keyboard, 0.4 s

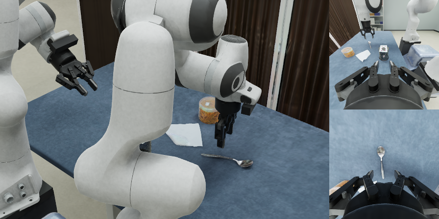R 183 884 1136, 0 100 0, -43 0 -91, 66. L -245 804 1290, 66 47 -58, -66 0 -75, 34. Camera 982, 0 57 82, 100 0 0

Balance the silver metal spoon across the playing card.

R> d15 f6 s1 q1 x1
